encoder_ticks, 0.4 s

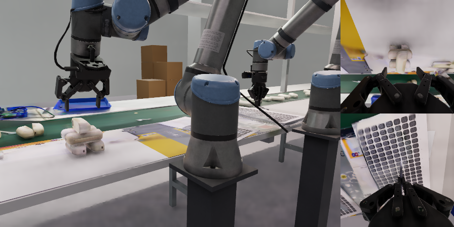R joints -79 -83 -140 -47 90 19, 353 -370 64, -1 0 -100, -15 -99 0, 7. L joints -23 -72 -140 -51 72 -115, 327 533 140, 34 1 -94, -1 100 0, 87. Camera -425 738 275, 80 -56 -20, -58 -82 0
1150,1100,456,1515,3075,2261,7,1792,1234,457,1467,2866,745,87

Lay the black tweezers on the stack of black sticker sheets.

1150,1074,442,1556,3074,2260,0,1792,1234,457,1467,2866,745,88
